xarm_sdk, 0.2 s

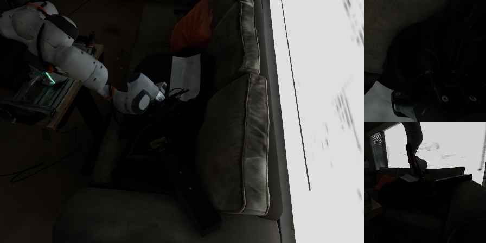R 683 -64 122, 53 9 -84, -59 -67 -45, 22. Camera 905 -796 1269, -14 53 -84, 97 26 0
arm.set_servo_cartesian([683.4, -63.6, 122.0, -152.1, -17.9, -50.4])
arm.set_gripper_position(211)

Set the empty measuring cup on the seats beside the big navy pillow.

arm.set_servo_cartesian([685.2, -65.5, 117.3, -153.1, -18.6, -50.2])
arm.set_gripper_position(204)
